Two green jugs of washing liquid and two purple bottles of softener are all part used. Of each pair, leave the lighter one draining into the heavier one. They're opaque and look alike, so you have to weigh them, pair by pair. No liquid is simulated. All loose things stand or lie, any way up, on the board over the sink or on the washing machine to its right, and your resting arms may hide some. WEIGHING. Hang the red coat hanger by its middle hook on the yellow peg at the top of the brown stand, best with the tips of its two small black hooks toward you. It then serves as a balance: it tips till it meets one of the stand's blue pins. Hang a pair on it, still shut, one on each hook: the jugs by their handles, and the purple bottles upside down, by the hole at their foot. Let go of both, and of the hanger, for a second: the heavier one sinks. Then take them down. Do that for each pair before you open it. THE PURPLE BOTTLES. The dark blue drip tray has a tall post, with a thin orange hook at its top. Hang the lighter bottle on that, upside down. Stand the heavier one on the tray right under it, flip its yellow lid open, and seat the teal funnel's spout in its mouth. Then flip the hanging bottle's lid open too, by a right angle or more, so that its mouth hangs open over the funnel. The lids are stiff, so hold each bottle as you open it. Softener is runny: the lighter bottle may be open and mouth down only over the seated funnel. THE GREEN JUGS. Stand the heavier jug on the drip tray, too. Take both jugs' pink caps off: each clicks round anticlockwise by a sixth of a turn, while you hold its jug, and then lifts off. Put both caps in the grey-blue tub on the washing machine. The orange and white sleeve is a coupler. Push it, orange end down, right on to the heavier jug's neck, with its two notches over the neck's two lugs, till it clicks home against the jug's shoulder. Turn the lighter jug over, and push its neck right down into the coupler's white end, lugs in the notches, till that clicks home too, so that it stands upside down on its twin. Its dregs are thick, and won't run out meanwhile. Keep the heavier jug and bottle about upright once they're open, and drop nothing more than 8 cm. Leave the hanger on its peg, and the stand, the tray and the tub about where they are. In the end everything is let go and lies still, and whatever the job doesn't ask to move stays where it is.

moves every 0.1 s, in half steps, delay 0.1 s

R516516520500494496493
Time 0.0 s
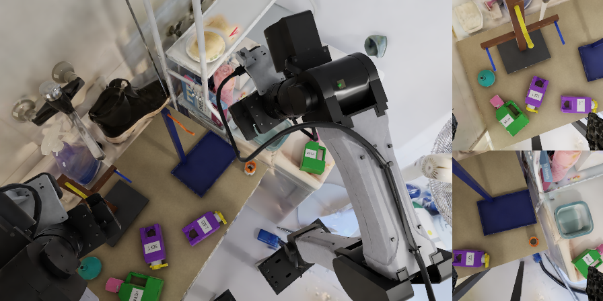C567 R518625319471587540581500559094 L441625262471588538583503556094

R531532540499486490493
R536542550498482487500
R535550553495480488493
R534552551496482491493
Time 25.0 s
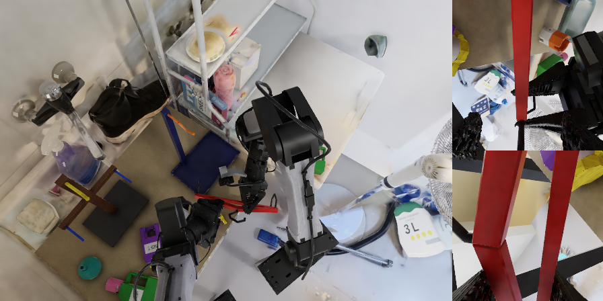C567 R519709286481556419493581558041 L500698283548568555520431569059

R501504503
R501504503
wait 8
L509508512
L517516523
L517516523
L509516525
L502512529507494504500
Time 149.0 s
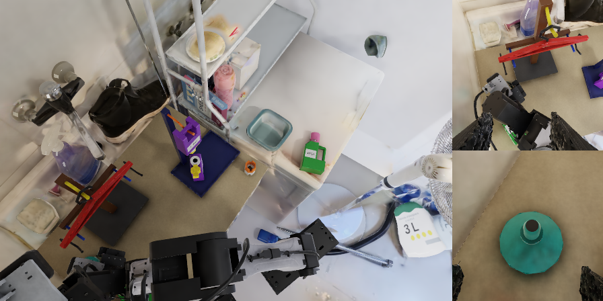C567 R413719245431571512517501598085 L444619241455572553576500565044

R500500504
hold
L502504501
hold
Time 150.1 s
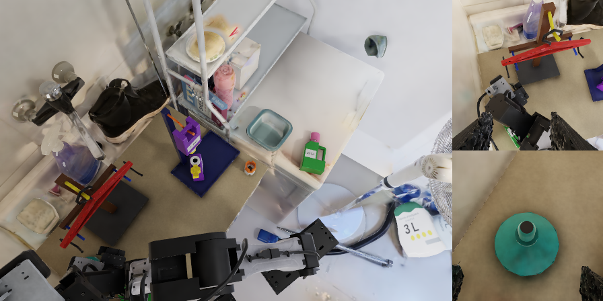C567 R411720246430570514518499598085 L444619241454571553575500566044

R465544513
R471540507
R474532502
R486516497
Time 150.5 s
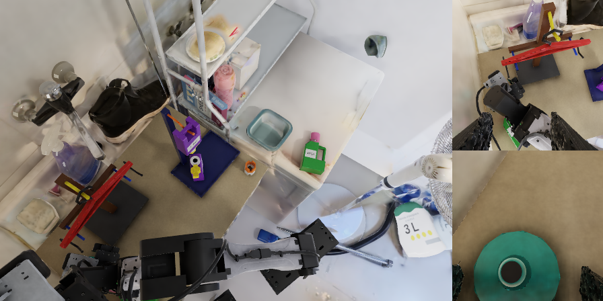C567 R406726249431571515519498598085 L444619241454571553575500566044

R494506494
R499502493
R499502493
R499502493496496500460
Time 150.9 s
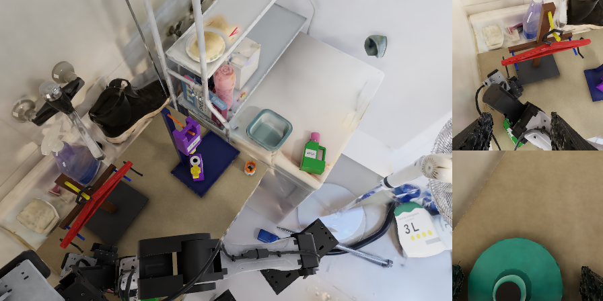C567 R405727249431571515519497598085 L444619241454571553575500566044

R499502493496496500460
R499502493496496500460
R501502494496498500460
R500502496498498499460
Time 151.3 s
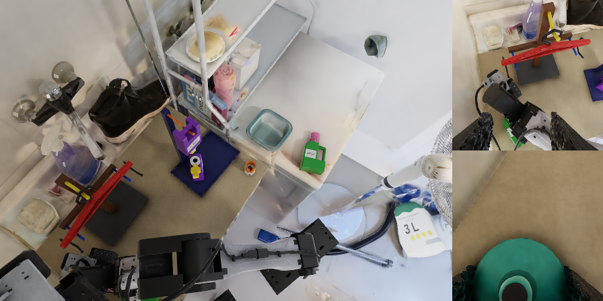C567 R404728248431571514518498598061 L444619241454571553576500566044

R501500498498498499460
R507508499500500496490
R513514501500500491490
R509484496498500495490
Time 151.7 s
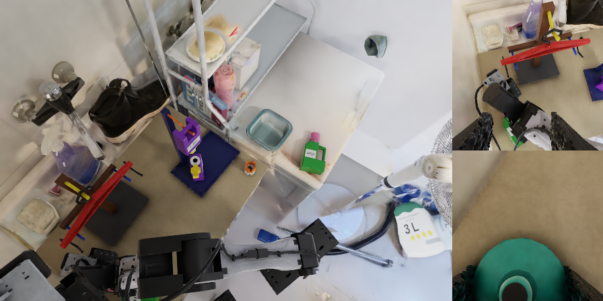C567 R404728248431571514518498598061 L444619241454572553576500566044

R504456493494500499490
R500434488492500502490
R516414475485496503490 L501498503501506503500
R532396463480496507490 L502496508503510504500
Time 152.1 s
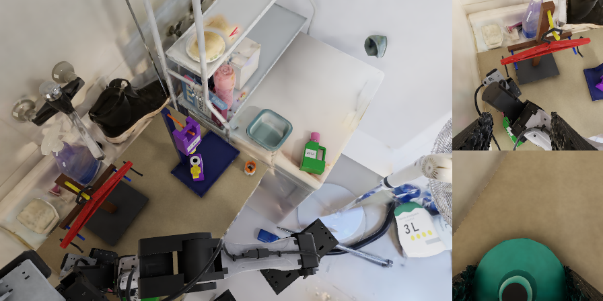C567 R405727248432573512517500599061 L444619241454572553576500566044

R541386454475496512490 L505494512502514505500
R547386453472496514490 L509494521503522506500
R550394450469494515490 L512496525505528507500
R554398448466492516490 L513498530507534508500
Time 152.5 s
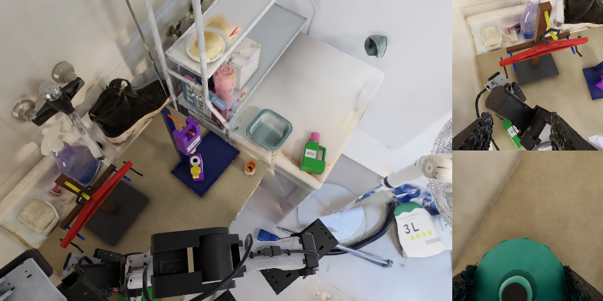C567 R413717245433574504515509598061 L444619242455571554578501563044

R535406453471494519490 L512498527507532508500
R528396470468496526490 L513502530507534508511
R529388481463496530490 L514508533508538507511
R533384493463498530490 L513512535508540507506
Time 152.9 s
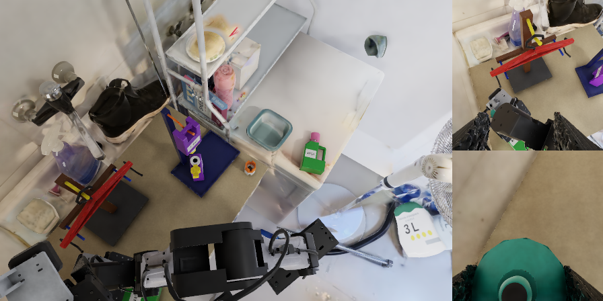C567 R424709240432573490511523597061 L446617246460567562586504550054

R519382520466502534490 L512516536508542507508
R508386543467508534490 L512516536508542507508
R510396556470510534490 L512514536508542507500
R513402560470510534490 L512512536510542508508
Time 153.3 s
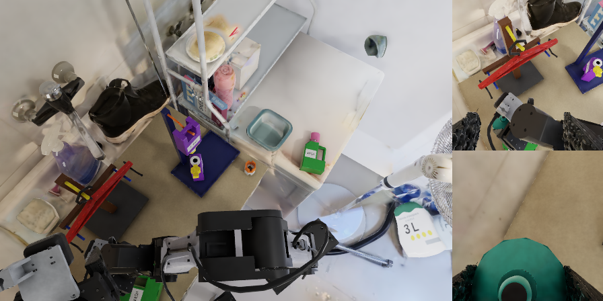C567 R429699247426565484513538592061 L448619249469565569593506536061

R512400557471508536490 L514512537511542506508
R509394558470506538490 L515514536511542506505
R503404536476502535490 L514512528509534505500
R510406535477504533490 L514512528509534505508
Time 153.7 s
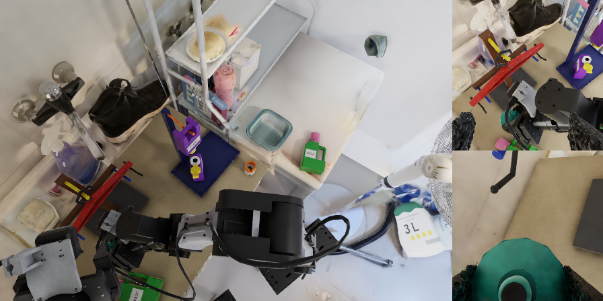C567 R432692260419556482516550585061 L448620253479563575598508520069

R524408536475506532490 L516514529510536503508
R536408547473508533490 L519514531511540504500
R527414542476508530490 L518514526511532501500
R529408534478508531490 L520516527511534501508
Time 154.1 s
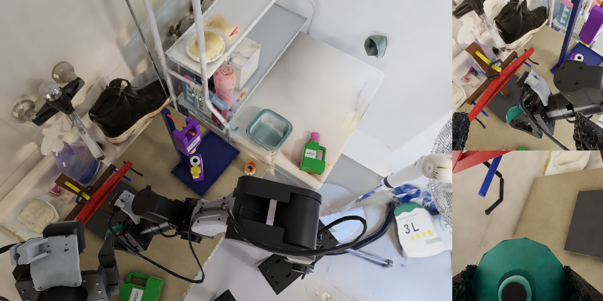C567 R437686269414547482517561577061 L449621256488561578599511507076

R538404526480508532490 L521516528511534501508
R550398530478512531490 L522516530512538500500
R537408525484510530490 L519516524510530499500
R533402518484510532490 L520516525510532499508
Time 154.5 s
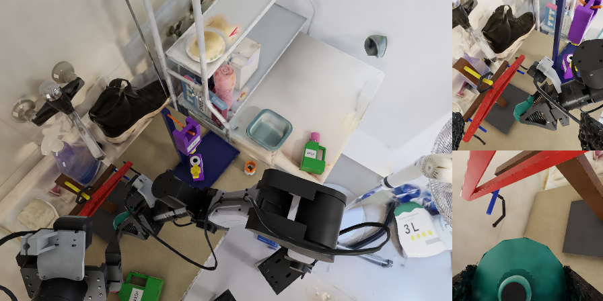C567 R444678275409539484518570569061 L450622260497559581599515494084

R535398510484508532490 L526516528512536500508
R541394513483510534490 L525516530513538498505
R539380520485512540490 L527518533513540498500
R540380518485512540490 L529518534514542499500
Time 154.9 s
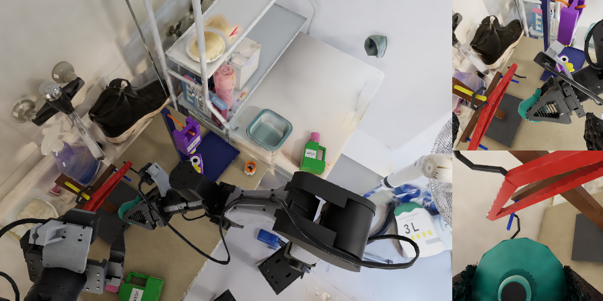C567 R449668279405528488515577562061 L451623264507557582596518479092

R536396513485510535490 L531514531513538498500
R540398518485512535490 L530516533514542499500
R545400522484512537490 L533516536516546500500
R538418514488510530490 L529512530514538496500
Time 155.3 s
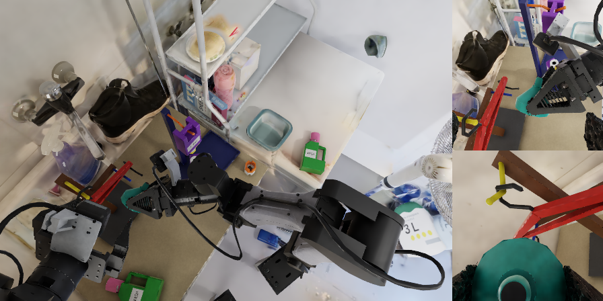C567 R454658284401516494510583554061 L453626269521555581590522461092

R541420516488510530490 L530508533514538499500
R545424518488512530490 L534504534518542501500
R554428527486514529490 L538506544520550502500
R553430525486516529490 L538510546521552503500
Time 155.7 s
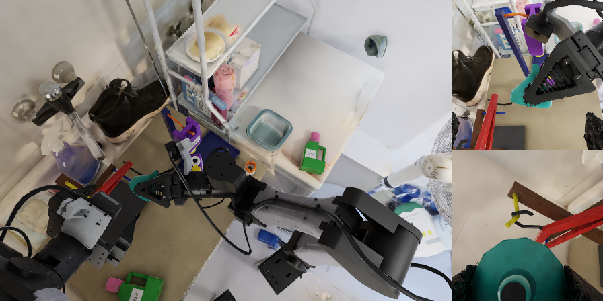C567 R459652288400508500507588548061 L456629274534553578581526447092

R546438516490512526490 L537514545520548502500
R541448509494510524490 L533512539516540500500
R535454508495508522490 L527506533514532499500
R529458502498504520490 L526506523509520496500
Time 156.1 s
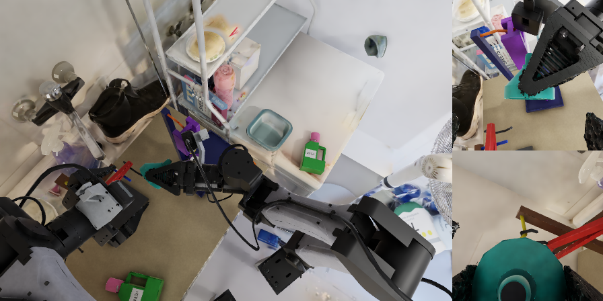C567 R465648294400501509505592540061 L460634282550551570563533430092

R524460497499504518490 L526506514506512494500
R523460492502502517490 L524506511504506493500
R521462491505502516490 L520510509503504495500
R520462493505502516490 L518514508501502494500
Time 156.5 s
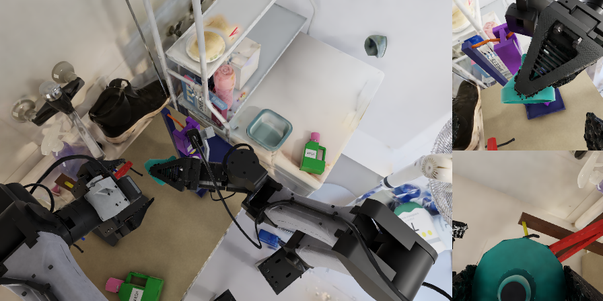C567 R467647295401499511503593537061 L462635285553551567559535427092

R520464493506502515490 L519514506
R520464493506502515490 L519512503500500496500
R519466490506502515490 L516508500
R516468488506500515490 L513502498
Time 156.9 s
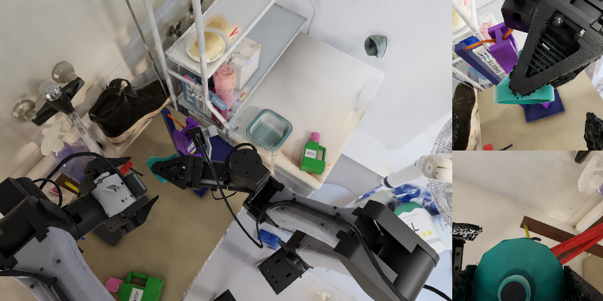C567 R468646296401498512503593536061 L464637286554551567558534426092

R516470488507500513490 L511500497
R514468487507500513490 L510502494
R514470487507500513490 L511502492
R510472490506500510490 L513502493
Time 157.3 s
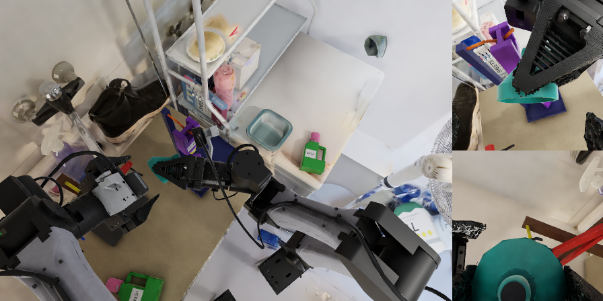C567 R468645295401497512501593536061 L464637287554552567558535427092

R506482494505500507490 L510500494
R504492497 L506496497
L504496500
L504496500
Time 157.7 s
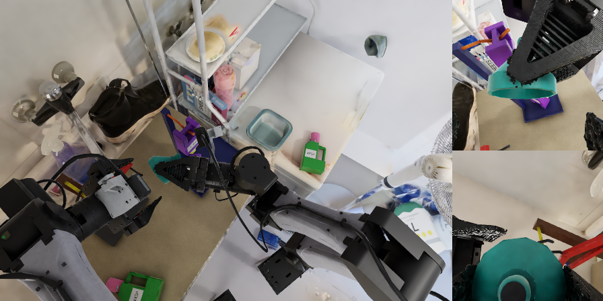C567 R469642294401492512497592539061 L465638286554552567559534426092

L502496501
L502496501
hold
hold
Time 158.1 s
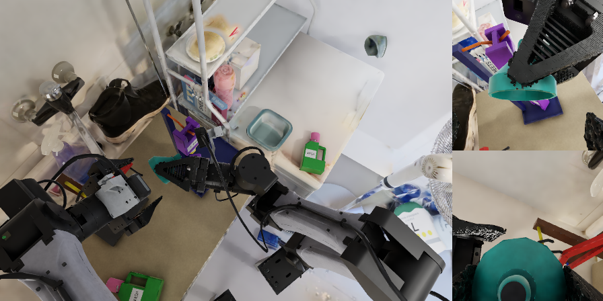C567 R469642294401492512497592539061 L465637286555550567559534427092

hold
hold
hold
L506506515502498501500
L512512527502496501500
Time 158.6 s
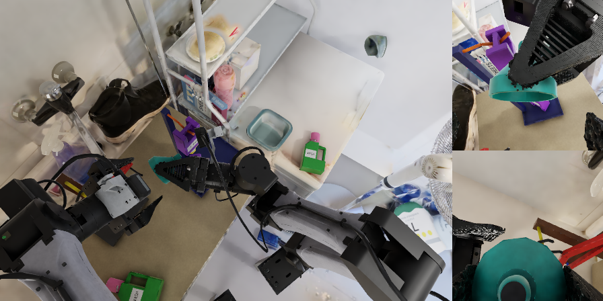C567 R470642294401492512497592539061 L465637286555550567559534427092

L511510529
L509508530503496504500
L503510527503496504500
L507514524
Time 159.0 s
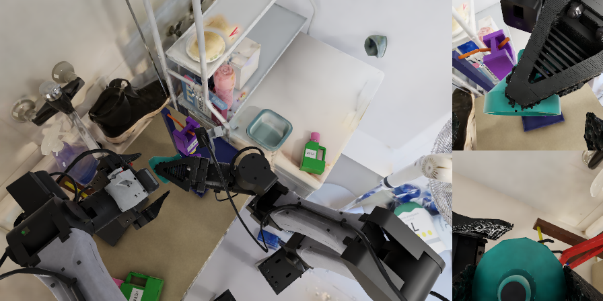C567 R470642294401492512497592539061 L468639289555549568560533427092

L505514521
L500510516502496505500
L498510515501496507500
L501510514501498507500
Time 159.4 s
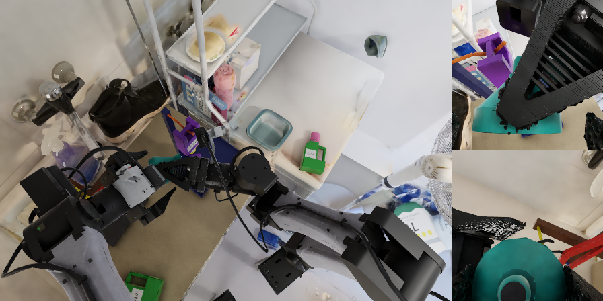C567 R470642294401492512497592539061 L471641291556548568561532427092

L503512515499500506500
L501514514499498506500
L497512510499498506500
L493510508498496508500
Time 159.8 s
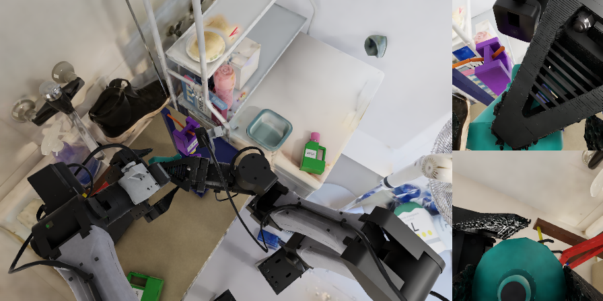C567 R470642294401492512497592539061 L473641293557548567560532427092

L490506506498498508500
L491506504498498508500
L491506504498498508460
L491506504500498509460
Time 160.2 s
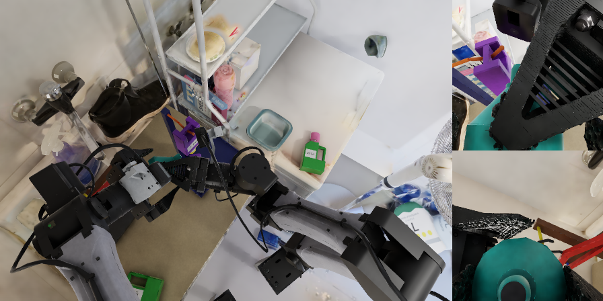C567 R470642294401492512497592539061 L473642293556548567560532427073

L493504505499498506460
L496504503500498504460
L496504503498498504460
L495504502498498504460
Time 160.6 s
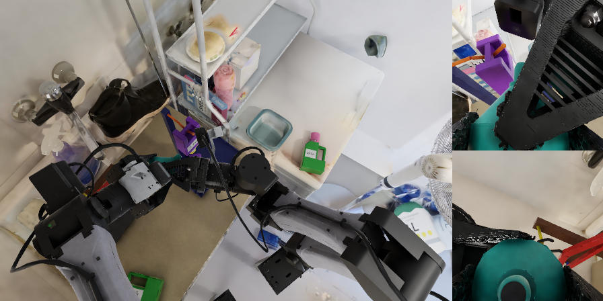C567 R470642294401492512497592539061 L472642293555549568560533427061

L495504502
L495504502
L496504503
L496502503
hold
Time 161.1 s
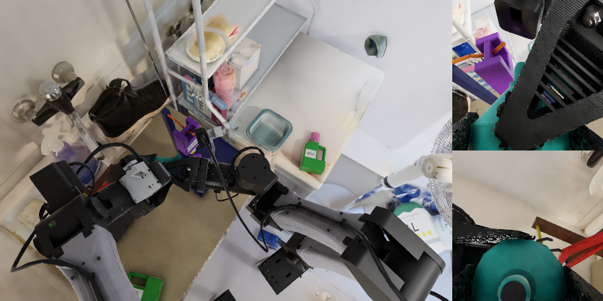C567 R470642294401493512498592538061 L472642293555550567561532427061

R498496499
R498496499
R499496502
R501496503
R499496502
R499496502
R499496502
R499496502
R499496502
R499496502
R499496502
R500496500
R499496502
R499496502
R499496502
R499496502
R500496500
R500496500
R500496500
hold
R500496500499500502520
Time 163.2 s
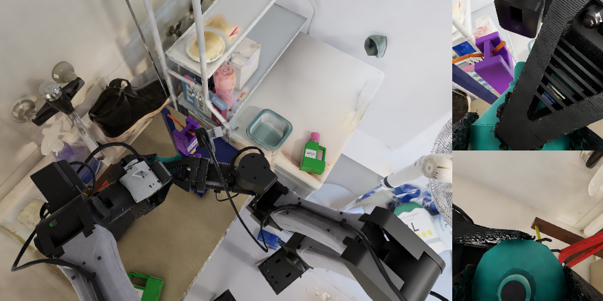C567 R470642294401493512498592539061 L472642294554550567560532427061

R500496500499500502520
R498502492496494498519
R497514485494488494500 L510496494499502493490
R526514478498486495500 L514496492497504489490
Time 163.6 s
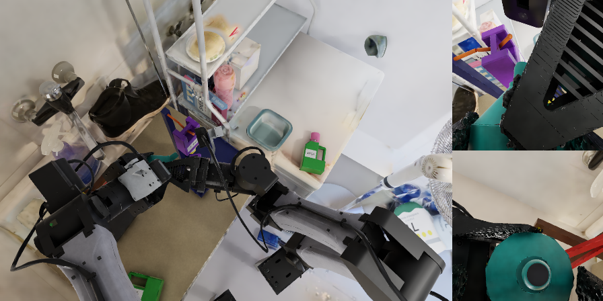C567 R470642294401492512497592540080 L470643295551552569559537428061

R555514471503486495500 L514498492497504489490
R552516472503488495500 L514498492497502489490
R558536477509488489500 L504506493494500499490
R558564491508490482500 L499516493490498506490
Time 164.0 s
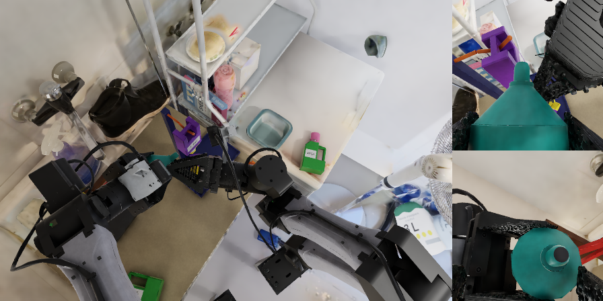C567 R477637293401487509493588547081 L470643295551551569559537428061

R552572497504492480500 L497518494490498506490
R542582498508490477500 L503520495488500514490
R532588504512488475500 L511522497487502520490
R536604518513492473500 L519522499486506526490
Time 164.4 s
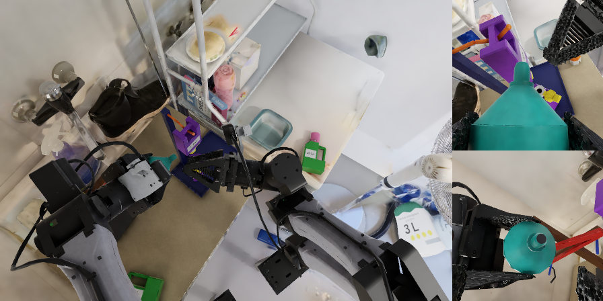C567 R484643297401492511499584554081 L469645295548556567557538427061

R527590508508490477500 L515516497488504521490
R522582505509490480500 L511514497489504524490
R519578511511490481500 L510514499490502526490
R525590525509494480500 L513516501490504531490
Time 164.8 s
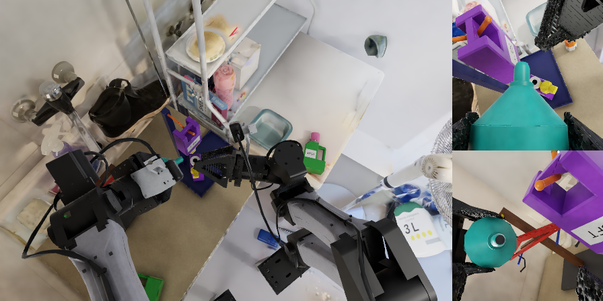C567 R489654303401502513509581559081 L472648295543565562550540423061

R518570517506492485500 L510510499493504526490
R519560515511492488500 L506512501492502527490
R521556521515492490500 L505518503491504529490
R527570529516494488500 L512520507491506534490
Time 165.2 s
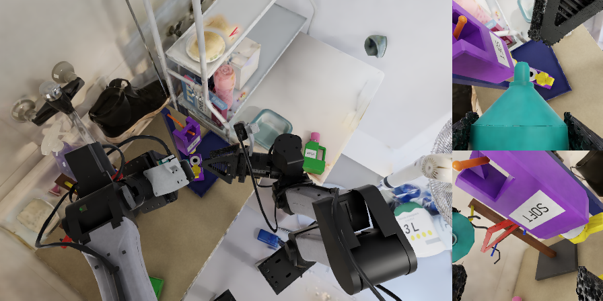C567 R493667310402511516518576562081 L475651295536574556541542419061

R519552515509492491500 L504512505494502527490
R521548512513492493500 L503512506495502529490
R528550515515492494500 L502516508493502533490
R532560517510494494500 L507518508492504535490
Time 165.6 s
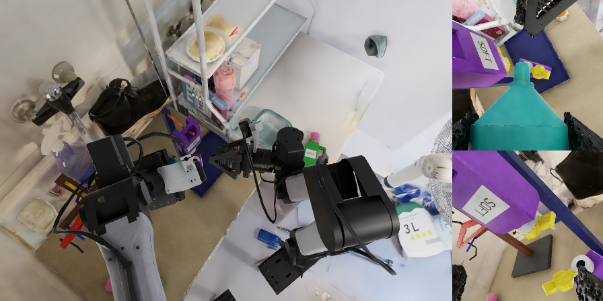C567 R497675316403515519524570567081 L478654296528581552532543415061

R535564519512494495500 L510524508492506539490
R535560519515494494500 L505528507489504544490
R526546510511492497500 L501524507491502536490
R524544506508492498500 L500530504489502540490
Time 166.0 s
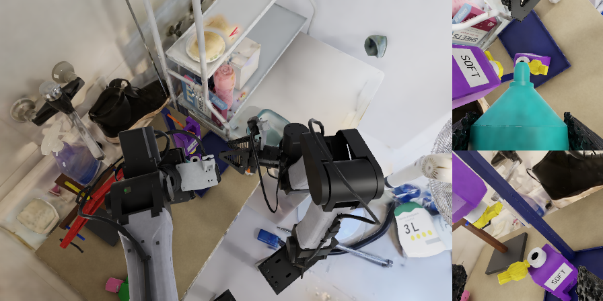C567 R504684324405517525530563572081 L483657297516587547518544412061

R524552502504492500500 L497536505488502546490
R528564504500494500500 L507542508485504551490
R527564501497494501500 L509548509483504555490
R523552496499494502500 L504556509482500557490
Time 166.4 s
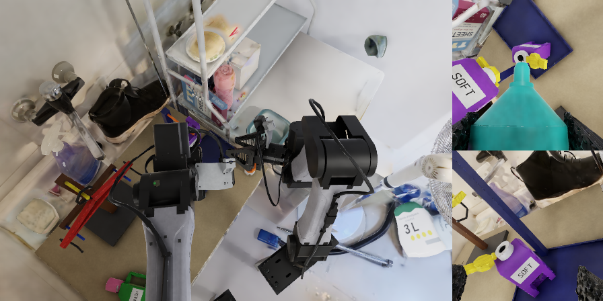C567 R509692329406519527533558574081 L487659298500590543503543410061

R520548493499492502500 L503556511482498557490
R518546485495492504500 L508558514484498558490
R516544484494492506500 L510560515486500559490
R513546477489492508500 L514558517488502559490
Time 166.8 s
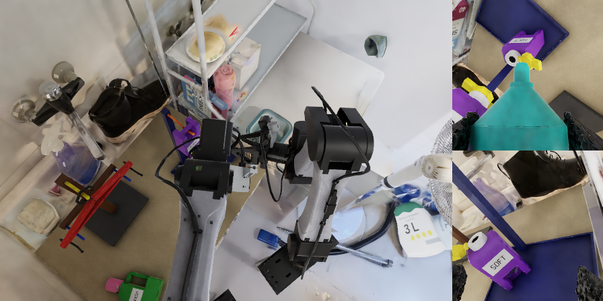C567 R512697332407519530536553577081 L492666300483591537487535407061

R511540476489494508500 L514554517489504560490
R509534475490492506500 L507550516490504559490
R507530474492492507500 L504544518492506560490
R508530473489492508500 L488528521494508561490
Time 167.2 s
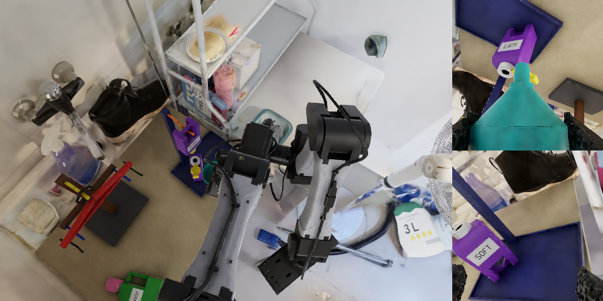C567 R515703334407520531537551578081 L498675301463587532471522407061

R505534466481494510500 L480516523496508562490
R503532465481494510500 L479510530494512556490
R502528467481492510500 L483512532493516551490
R503524470485492510500 L472518542491512536490
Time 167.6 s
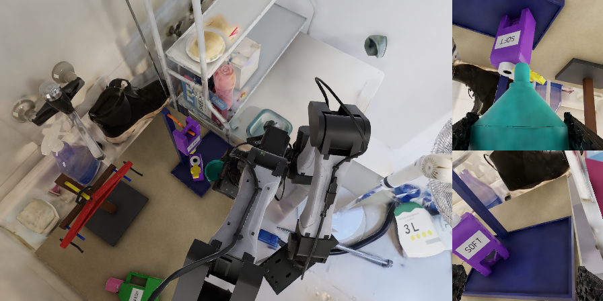C567 R517707334408520533538550578081 L499680305445577532460510409061

R501522469484492512500 L459524553493508526490
R501526462480492512500 L450516553495502518490
R498524462480492512500 L443510546498500517490
R498516467483492511500 L443504537498498515490
